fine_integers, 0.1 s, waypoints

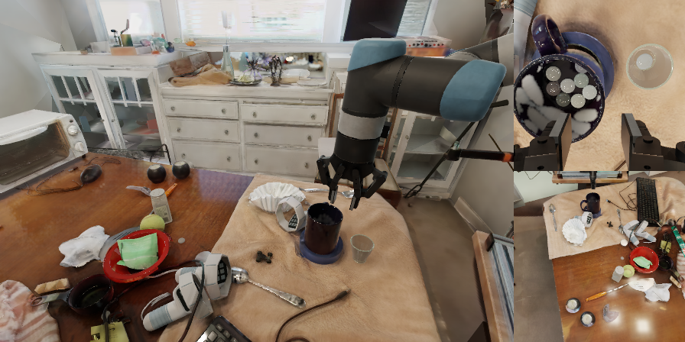R 440 51 183, 1 -1 -100, -100 1 -1, 34. Camera 370 510 511, 46 -72 -52, -85 -53 -1
44003,5146,18260,-22109,22266,-243,3358

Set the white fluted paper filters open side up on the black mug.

46875,4473,18317,-24553,19511,196,3371
